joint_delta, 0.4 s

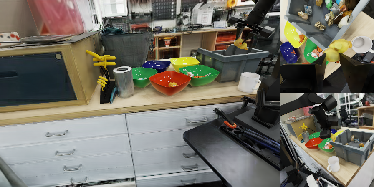R joints -40 92 99 -80 -15 36, 282 -177 254, 38 1 -93, -89 -29 -36, 26. Camera -187 571 393, 82 -32 -48, -40 -91 -8

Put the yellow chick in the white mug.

R428466378573460549495
